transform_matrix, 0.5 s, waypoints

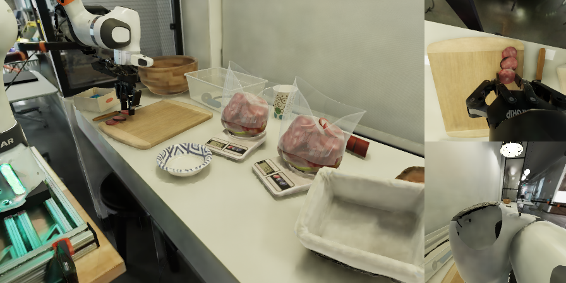R 412 256 50, -17 2 -98, -7 100 3, 48. Camera 1 -667 416, 59 66 -47, 73 -68 -3
matrix: -0.983 -0.067 -0.172 0.412 -0.072 0.997 0.019 0.256 0.170 0.031 -0.985 0.050; gripper: 0.048

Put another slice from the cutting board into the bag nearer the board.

matrix: -0.989 -0.077 -0.127 0.414 -0.088 0.992 0.090 0.189 0.119 0.100 -0.988 0.107; gripper: 0.007
